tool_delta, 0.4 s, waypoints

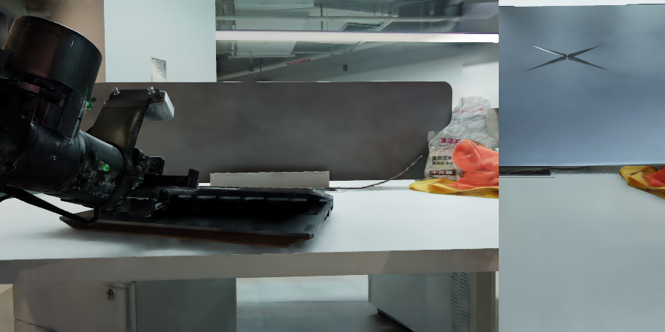R 300 -22 271, 5 21 98, 100 3 -6, 88. L -108 45 382, 31 31 90, 94 2 -33, 0. Camera 97, 0 2 100, 100 1 0

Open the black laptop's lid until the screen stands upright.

L496500519500512497500
